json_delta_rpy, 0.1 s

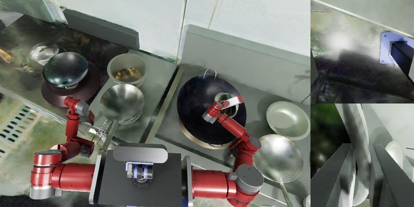R 539 -557 201, 46 -65 -60, 1 -67 74, 10. L 369 433 119, -3 -1 -100, -2 -100 2, 78. Camera -84 -39 1231, 49 1 -87, 5 -100 1

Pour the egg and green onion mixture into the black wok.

{"right": {"position": {"x": -1.8, "y": 5.9, "z": 1.9}, "rotation": {"roll": -2.6, "pitch": -1.1, "yaw": 0.8}, "grip": 0.00}, "left": {"grip": 0.99}}
